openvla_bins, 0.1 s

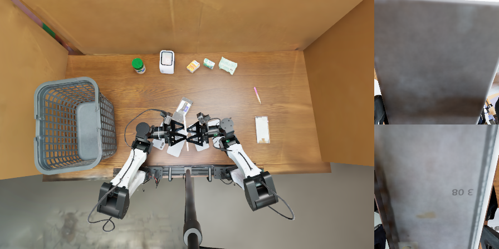R 6 49 782, -99 13 1, -5 -48 87, 81. L -16 33 766, 100 -5 3, 5 47 -88, 95. Camera 1019, 0 -15 -99

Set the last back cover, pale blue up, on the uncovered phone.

128 128 128 128 128 128 206 128 128 128 127 128 128 255
